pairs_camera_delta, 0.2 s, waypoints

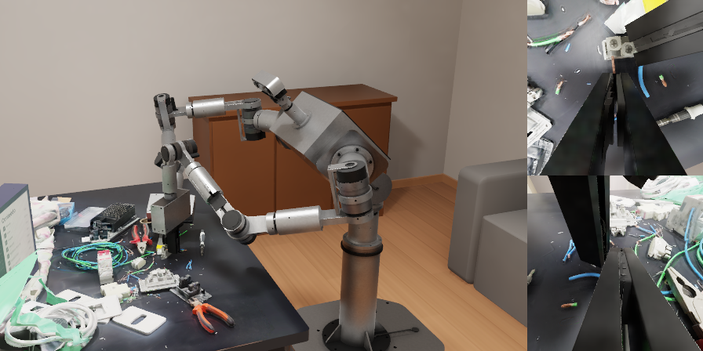R -294 189 1765, -2 70 -71, -100 -4 0, 0. L -266 214 1734, 0 94 35, 40 -32 86, 2. Base. Camera 833, 0 -94 -34

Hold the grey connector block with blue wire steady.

R: position x=+0 y=+3 z=+2 rotation rx=+1.2 ry=+0.0 rz=-0.1 | L: position x=-2 y=+0 z=+0 rotation rx=+0.0 ry=+0.0 rz=+0.0 grip=-2 | base forward=+0 left=+0 turn_left=+0.0
